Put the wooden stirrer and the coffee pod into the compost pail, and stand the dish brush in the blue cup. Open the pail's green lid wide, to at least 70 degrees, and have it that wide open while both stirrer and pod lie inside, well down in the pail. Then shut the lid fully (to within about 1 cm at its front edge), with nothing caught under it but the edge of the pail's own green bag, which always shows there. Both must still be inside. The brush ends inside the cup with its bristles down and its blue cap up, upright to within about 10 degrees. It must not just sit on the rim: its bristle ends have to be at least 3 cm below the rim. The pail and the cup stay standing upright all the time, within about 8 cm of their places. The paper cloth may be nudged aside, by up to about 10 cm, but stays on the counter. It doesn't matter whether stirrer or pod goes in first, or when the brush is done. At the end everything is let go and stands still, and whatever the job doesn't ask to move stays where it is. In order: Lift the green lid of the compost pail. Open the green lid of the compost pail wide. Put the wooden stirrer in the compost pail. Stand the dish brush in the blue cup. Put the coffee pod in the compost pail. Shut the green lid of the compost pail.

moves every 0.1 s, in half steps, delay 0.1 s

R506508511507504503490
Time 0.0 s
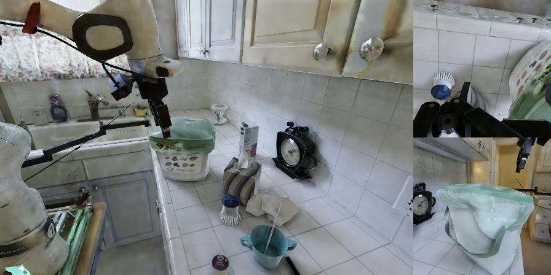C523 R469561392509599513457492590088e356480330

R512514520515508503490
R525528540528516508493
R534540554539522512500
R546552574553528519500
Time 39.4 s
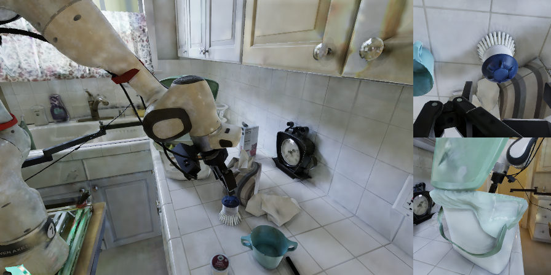C523 R517601378529595512462500593084e405476348

hold
hold
hold
hold
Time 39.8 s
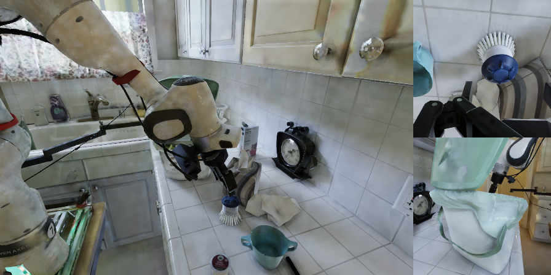C523 R517602378529595512462500592084e405476349

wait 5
R507518503
R511542506
R520568508
R527592511
R529592510
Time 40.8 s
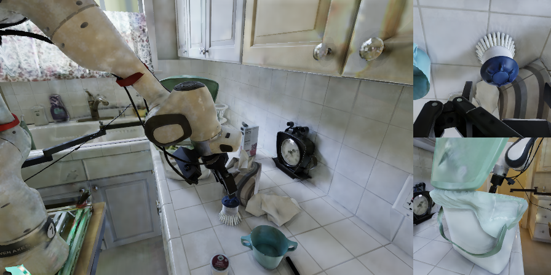C523 R518606379529595513462499593084e408477350

R530584508
R530568506
R528554504
R521534504
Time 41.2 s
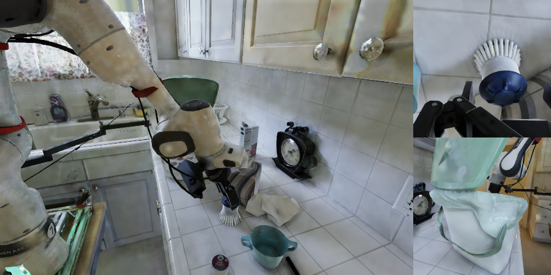C523 R520617380528595512462499593084e417481355

R516520501
R513510501
R508506500
R506506501498500498460
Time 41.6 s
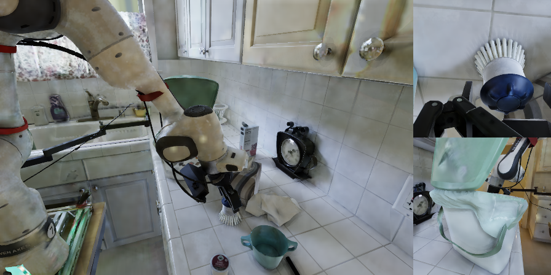C523 R522620381528595512462499593084e421483357

R506506499498500498460
R504506499498500498460
R504506499498500500460
R502504502498500500460
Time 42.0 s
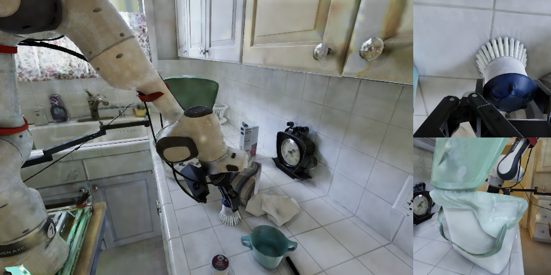C523 R522620381529595512462500593060e421483357

R500504500498500500460
R500504500498500500460
hold
R498504500
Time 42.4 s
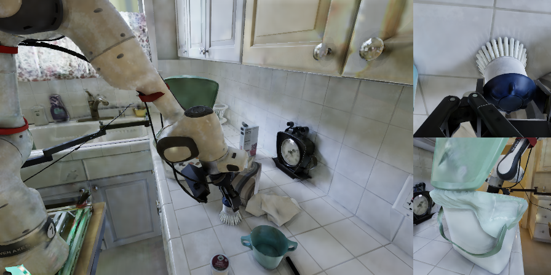C523 R523620381529595512462500593059e421483357

R498504500
R498504498
R498504498
R498504498
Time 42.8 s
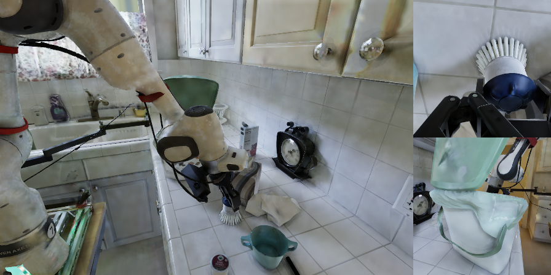C523 R523620381529595511462501592059e421483357

R498504498
R498504498
R498504498
R498504498
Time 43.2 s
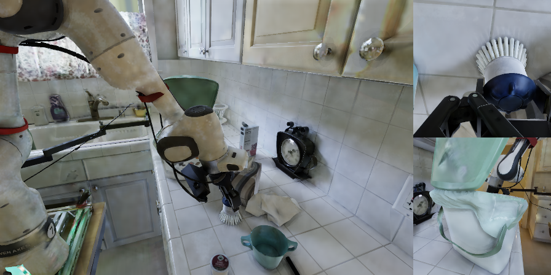C523 R523620381529595511462501593059e421483357

R498504498
R498504498
R498504498
R498504498
R498504498
R498504498
R498504498
R498474498
R498446498
R499404496
R499364496
R519360463
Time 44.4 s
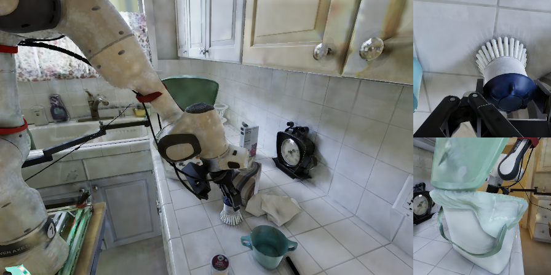C523 R523617380529595509462503593059e420482357

R534374427506500501490
R552408391506500501490
R566436367
R573454364504494501490
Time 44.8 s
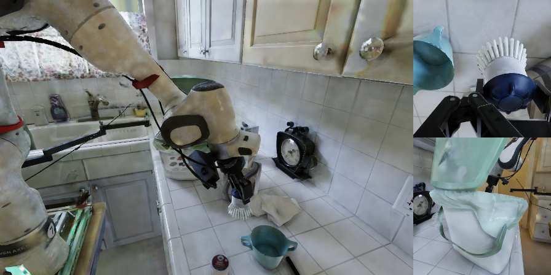C523 R529604369529595508465503593059e415479352

R579464371506494501490
R572470399506494499490
R566474425506494499490
R545476462506492499490
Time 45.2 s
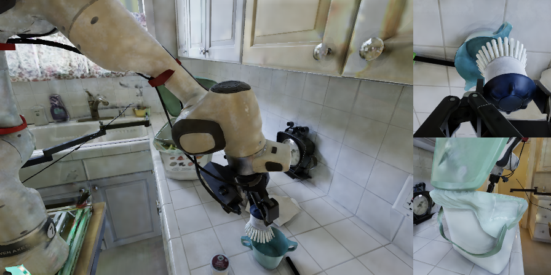C523 R539601348529596508465503594059e419481349

R529474490506492499490
R518472506508494498490
R511470512508494498490
R507468513508494498490
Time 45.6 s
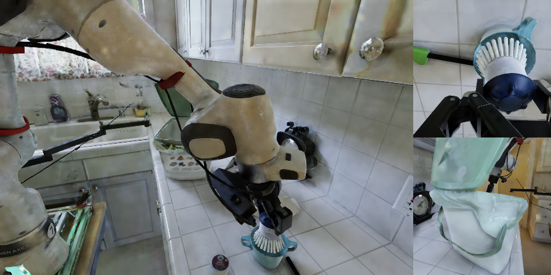C523 R542602344528596507465503593059e423483349

R506468511508494498490
R504470509508494498490
R499476506506496499490
R495484503
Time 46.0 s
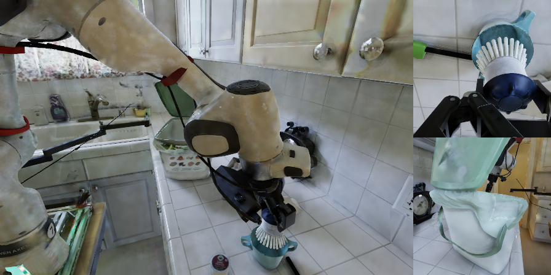C523 R544600345528595510463501593059e423483349

R492490502
R492496502
R492502502
R492504502
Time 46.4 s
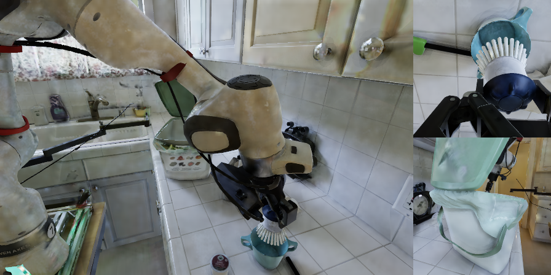C523 R544598345529595512462500592059e422482348

R494506499
R494504499
hold
hold
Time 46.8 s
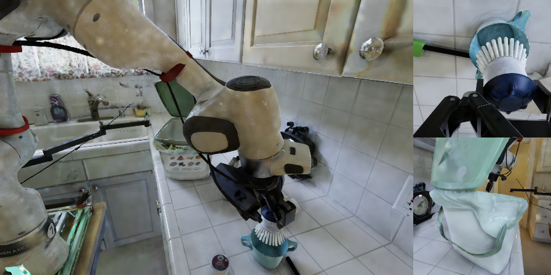C523 R543598345528595512462500592059e422482348

hold
hold
hold
hold
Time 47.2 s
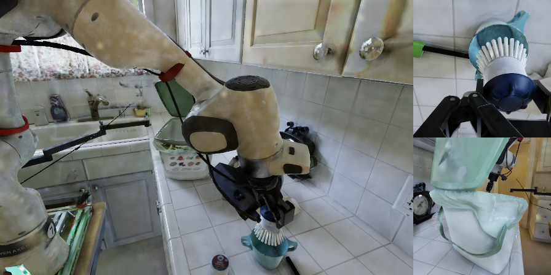C523 R543598345528595512462500592059e421482348

hold
R507504496
R511508496
R511522496
R511534496
R511546496
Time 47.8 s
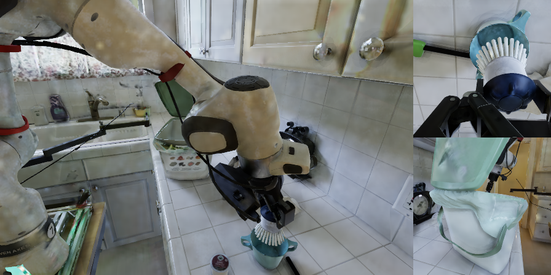C523 R543598345529595512462500593059e422482348

R512554497
R514560497
R514562497
R514562497
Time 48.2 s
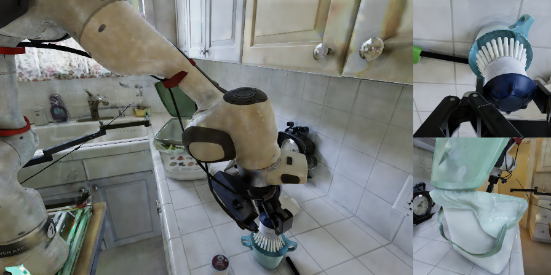C523 R543604345529595512463500593059e424484348

R512562497
R510558498
R510554498
R510538498
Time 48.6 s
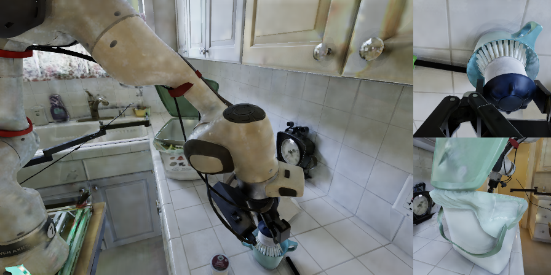C523 R543611345528595512463500593059e428486349

R510526498
R510516498
R510512498
R510512498500500498517
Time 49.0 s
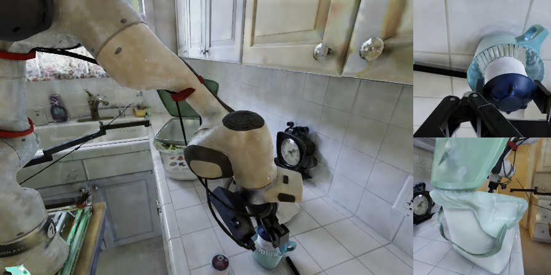C523 R543614345528595512463500593059e430487349

R510512498500500498517
R510510500498500500517
R508506500498500500510
R508502500
